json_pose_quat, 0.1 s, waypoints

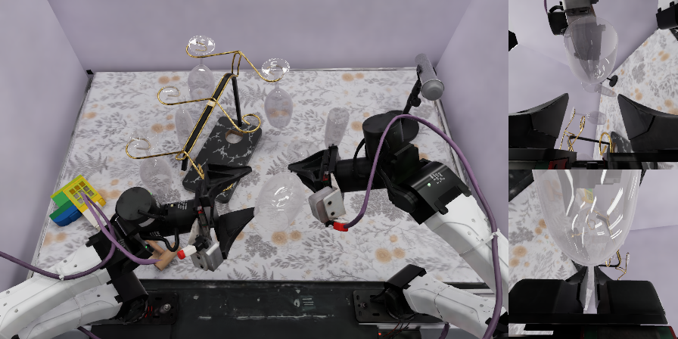R 186 -60 312, 9 92 -37, 46 29 84, 9. L 138 27 318, 12 -99 10, -42 -15 -89, 91. Camera -190 3 940, 52 2 -85, 0 -100 -2
{"right": {"position": [0.186, -0.060, 0.312], "rotation": [0.094, -0.221, -0.797, -0.554], "gripper": 0.009}, "left": {"position": [0.138, 0.027, 0.318], "rotation": [0.122, 0.190, -0.642, 0.733], "gripper": 0.091}}

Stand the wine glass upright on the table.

{"right": {"position": [0.186, -0.062, 0.311], "rotation": [0.092, -0.225, -0.798, -0.551], "gripper": 0.000}, "left": {"position": [0.136, 0.028, 0.321], "rotation": [0.118, 0.191, -0.639, 0.736]}}
